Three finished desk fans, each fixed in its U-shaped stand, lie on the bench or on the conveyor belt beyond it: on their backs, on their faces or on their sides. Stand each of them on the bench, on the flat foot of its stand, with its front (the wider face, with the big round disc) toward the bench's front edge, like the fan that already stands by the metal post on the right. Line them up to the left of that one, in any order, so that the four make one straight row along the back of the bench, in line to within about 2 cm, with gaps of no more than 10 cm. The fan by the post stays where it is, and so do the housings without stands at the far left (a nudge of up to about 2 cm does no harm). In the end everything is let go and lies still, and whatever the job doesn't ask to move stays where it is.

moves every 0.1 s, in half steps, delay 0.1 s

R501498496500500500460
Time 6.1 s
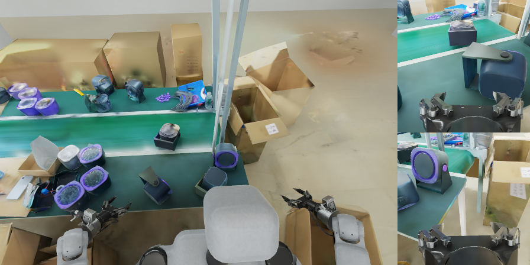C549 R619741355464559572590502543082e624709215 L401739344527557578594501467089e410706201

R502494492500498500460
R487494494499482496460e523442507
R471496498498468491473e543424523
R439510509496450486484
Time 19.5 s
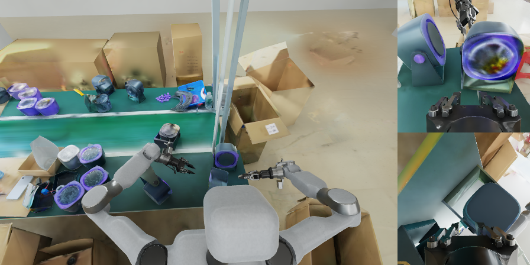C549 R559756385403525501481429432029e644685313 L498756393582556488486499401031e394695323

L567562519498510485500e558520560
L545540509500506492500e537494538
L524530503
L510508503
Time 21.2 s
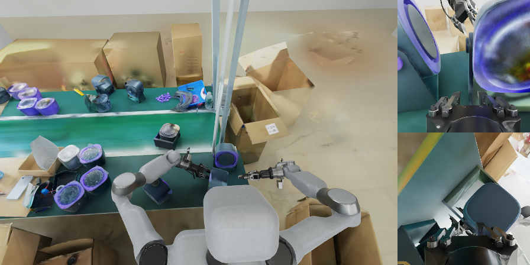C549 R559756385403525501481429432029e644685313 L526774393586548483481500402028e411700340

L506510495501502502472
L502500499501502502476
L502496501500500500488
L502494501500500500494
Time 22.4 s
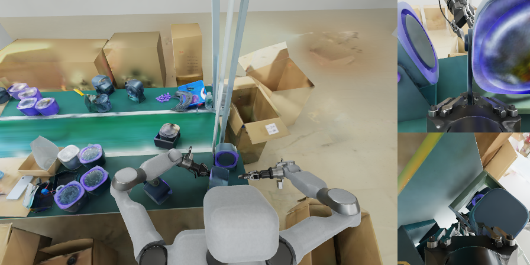C549 R559756385403525501481429432029e644685313 L526769392585550483480500402007e413691341

L504490501
L504490501
L502492501
L501494502
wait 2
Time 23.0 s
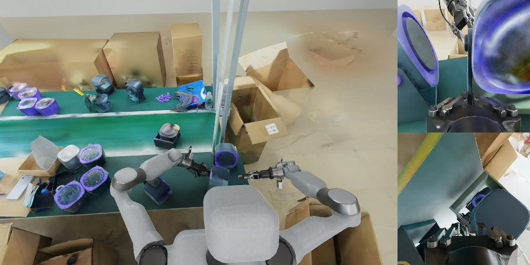C549 R559756385403525501481429432029e644685313 L526768392585550483480500402007e412691341

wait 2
L498488501
L494476500498498501494
L463460506490486507494
L435452510482478513494
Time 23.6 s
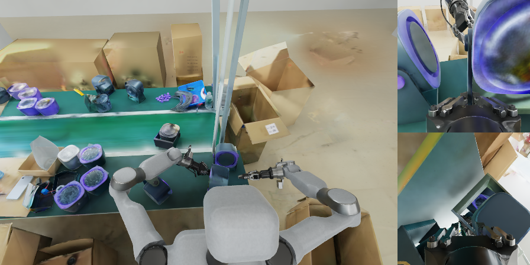C549 R559756385403525501481429432029e644685313 L524764393584551484485495401007e409687338

L399452525481470515494
L380458532479466517494
L368466539482464513494
L369468541487464511494
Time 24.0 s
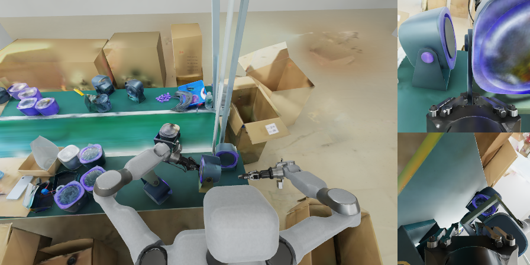C549 R559756385403525501481429432029e644685313 L501755400581559496510481402007e399680328

L366476540489464509494
L365478542491464508494
L363482544496462507494
L361484543498460506494
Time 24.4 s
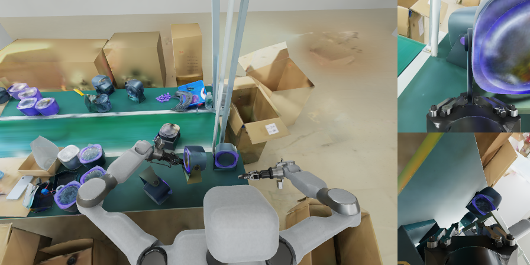C549 R559756385403525501481429432029e644685313 L474750408576564513536476410007e390676316

L360486539499458504494
L360490539501456504494
L358494532503452503494
L357498525505452504494
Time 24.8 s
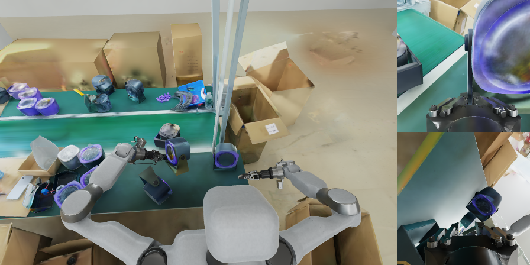C549 R559756385403525501481429432029e644685313 L441748418563566541567479429007e382678300

L361506514507450504494
L364508509509448505494
L368516497510448503494
L369520491513448504494
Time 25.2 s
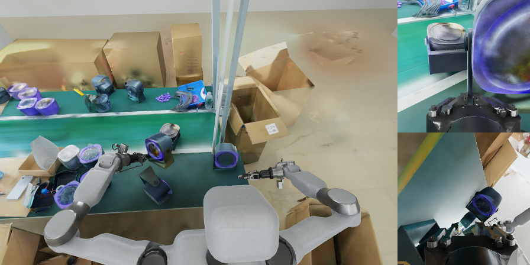C549 R559756385403525501481429432029e644685313 L414750420543564563588484455007e377682284

L373534478514448508494
L378546469516448509494
L395558461518456509494
L405568454516462511494
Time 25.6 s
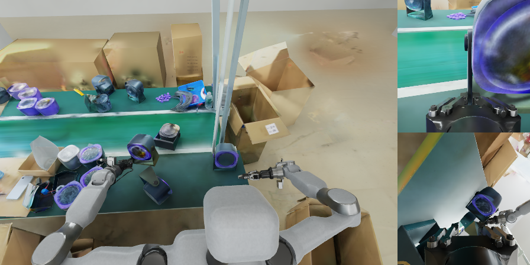C549 R559756385403525501481429432029e644685313 L387756416511555583599495490007e375687269

L428574454512472510494
L447574460510480509494
L472570473505490506494
L492566485499496502494
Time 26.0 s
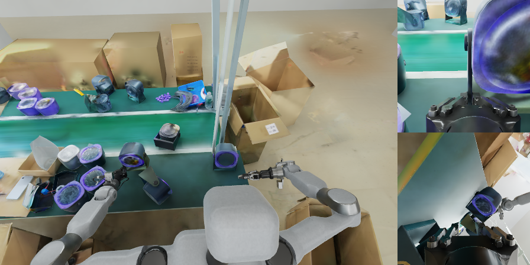C549 R559756385403525501481429432029e644685313 L375769410495548587600500506007e375688265

L499546496
L499532496
L497516497
L499508498
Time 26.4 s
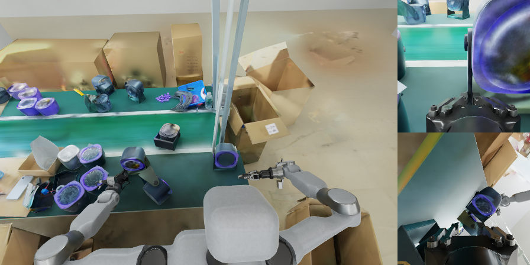C549 R559756385403525501481429432029e644685313 L375775409494549587600500506007e375688268

L499502498499500502524
L499502496499500502524
L499504496499500502519
L500508494499500502505
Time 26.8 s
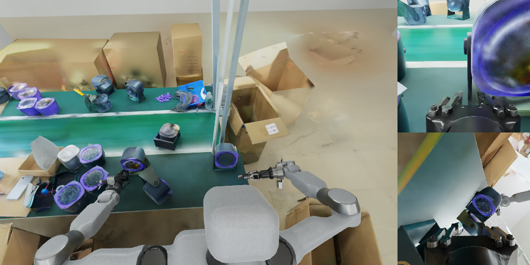C549 R559756385403525501481429432029e644685313 L375775410494548588600501507029e375688268

L500508494
L502510494
L502508494
L500506494
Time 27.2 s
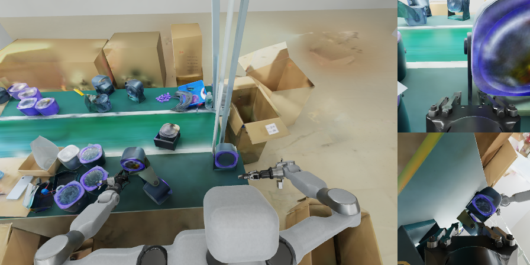C549 R559756385403525501481429432029e644685313 L375775409494548588600501507029e375688268

L499504496
L499504498
hold
hold
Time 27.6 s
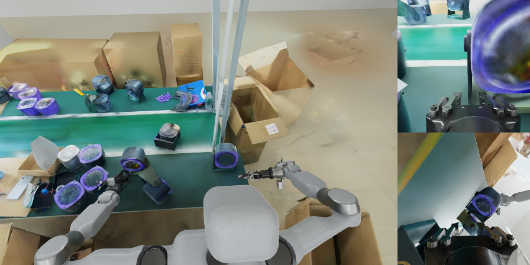C549 R559756385403525501481429432029e644685313 L375775409494548587600501507029e375688267

hold
R502498499 L500496492
R507496498500498500500 L501490484
R484488499495490503500 L502476463
R460484501493484502500 L506460450
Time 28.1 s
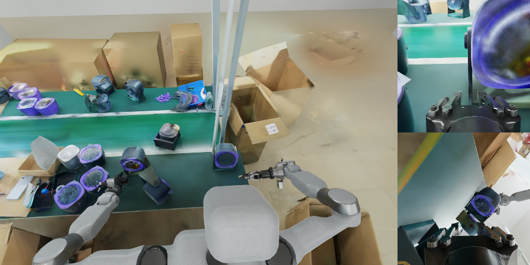C549 R559755385403524498484428433029e642685315 L375774404493549587600502506029e376689261

R412480502491482504500 L510444430500500500500
R380478503489484503500 L515430419501502502500
R361480499485494502500 L525410434502504501500
R359480499483504501500 L533402449499504498500
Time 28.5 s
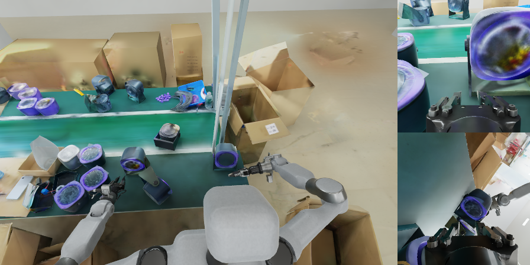C549 R537751387403522488490422438029e636684326 L377764388493551585600503506029e380692241

R360480493482512503500 L531406472498506499500
R358478494482518505500 L525424480496508499500
R359482491477522508500 L515452492496506499500
R357480490476522510500 L504470499498502499500
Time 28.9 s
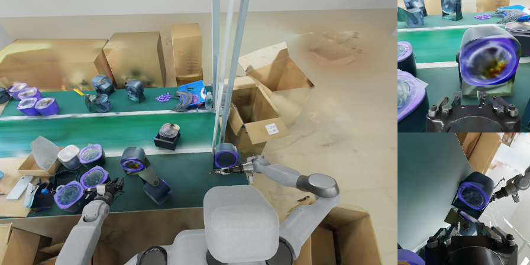C549 R508748389402518500484414452029e630685333 L381750383497555584600503501029e384693231

R358480488474516511500 L504488501
R357480492471512513500 L503490503
R359484497468506511500 L503494503
R361486499468498511500 L501494502e497486503
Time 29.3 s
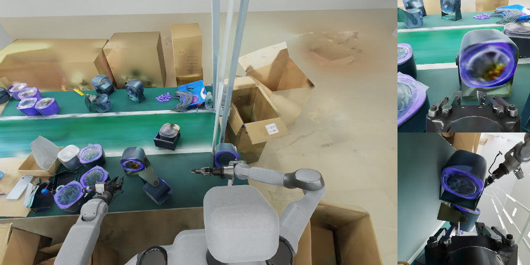C549 R479744388401511507488404474029e619690343 L382749383498556583600502501029e384693230

R365488507466492509500 L501494502e497484503
R369490512464488508500
R392494515474490505500e394508551
R412500516481492501500e405498539
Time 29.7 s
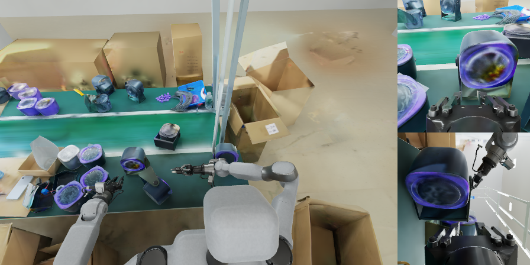C549 R450742389400505497495400500029e598694356 L382749383498555583600502501029e384692231

R445502511490494499500
R466502509
R488502507
R496500501 Le499488502
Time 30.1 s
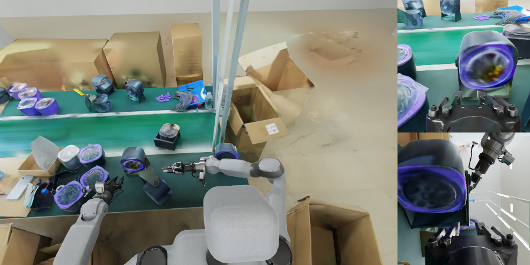C549 R443742390400505495495400503029e589694359 L382749383498555583600502501029e384691231

Le499488502
hold
hold
hold
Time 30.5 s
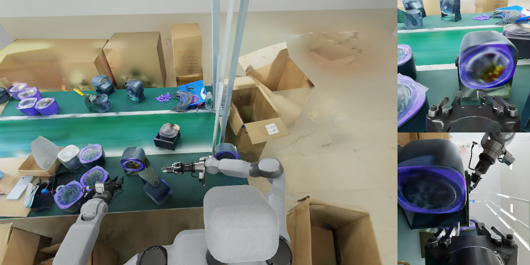C549 R444742390400505495495400503029e589695360 L382749383498555583600502501029e384690231

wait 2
R491500502
R483500501
R466500496
R453500497502498501500
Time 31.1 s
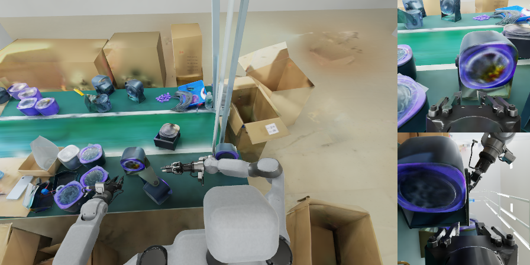C549 R440742391400505495495400503029e586695360 L382749383498555583600502501029e384690231

R445500495e447496512
R442502498e445496511
R447504497
R451504498
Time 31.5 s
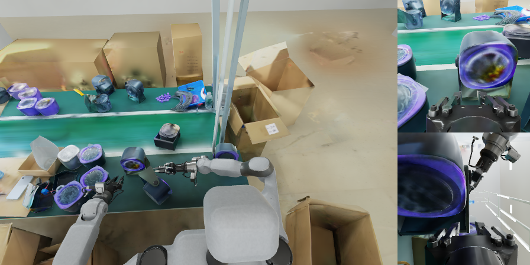C549 R428743390400505494495400502029e576696362 L382749383498555583600502501029e384690231

R463502498500500500492
R474500497500500500492
R489500501500500500473
R496500499500498500477
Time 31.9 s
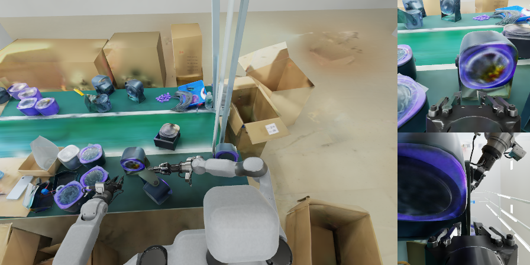C549 R423743390400505495495400502012e572697363 L382749383498555583600502501029e384690231

R499496498500498500488
R497496495500500500494
R497484495500500500494
R499470496500498500494
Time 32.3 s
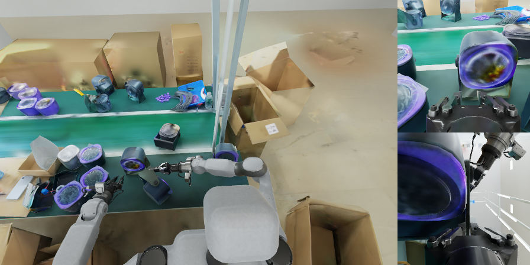C549 R423742390400505495494400502007e572696363 L382749383498555583600502501029e384690231

R499458498
R496450499
R497464495
R497480495
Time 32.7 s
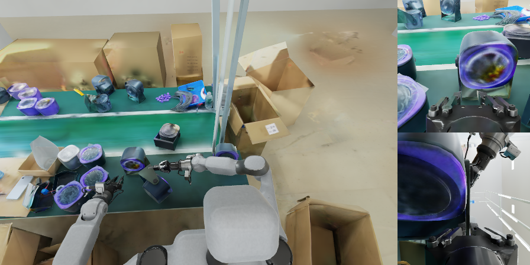C549 R423737390400506494494400502007e573693363 L382749383498555583600502501029e384690231

R497490495
R497490497
R497490497
R497490497
R499490498
R499490498
R499494498
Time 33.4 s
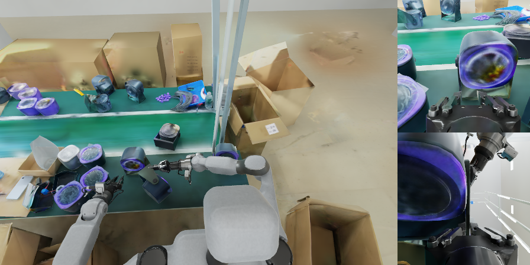C549 R423736389400505494495400502007e573692363 L382749383498555583600502501029e384690231

hold
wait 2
R500492500
R501482502498502499494
R513480506486514504494
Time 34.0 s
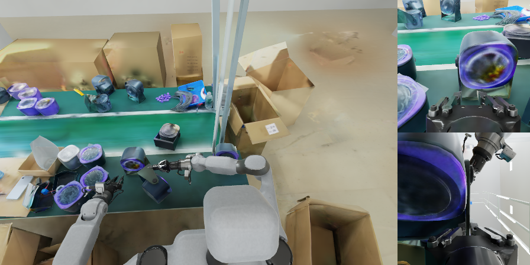C549 R423734389400505494495400503007e575693362 L382749383498555583600502501029e384690231

R524482511476524510494
R544504506463534514494
R558516508455542518494
R573526507451544519494
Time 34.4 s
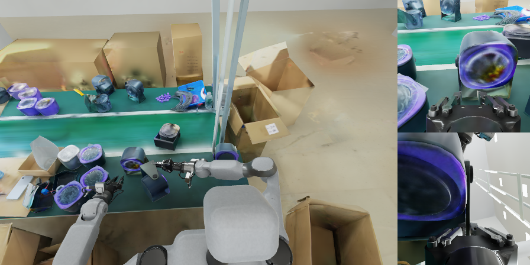C549 R432732395402496521509404526007e585697360 L382749383498555583600502501029e384690231

R577526506449544519494
R585526508451544517494e549520481
R587528508451544517494e540510483
R591534510452542513494
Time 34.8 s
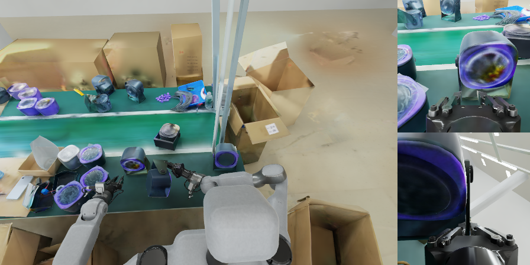C549 R454739401419499559539424552007e598706355 L382749383498555583600502501029e384690231

R595534511452542515494
R596532513454544516494e533520480
R596532515454544516494e523508486
R591534516454544516494
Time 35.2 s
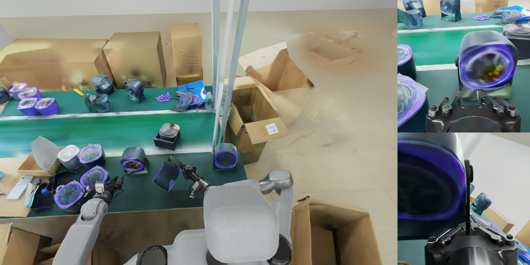C549 R473746406440515579562447557007e604710351 L382749383498555583600502501029e384690231

R593534518454544516494
R589536517456544516494e510504493
R588536519458548517494e501490502
R575532520460546516494
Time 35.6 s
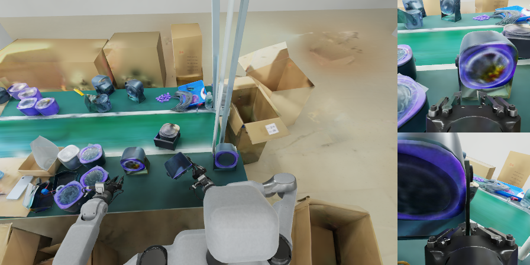C549 R494756410468539586586474544007e607713349 L382749383498555583600502501029e384690231

R567532519461544518494
R561536520468540518494e493486508
R553538517471538514494e490470514
R543538517476534510494
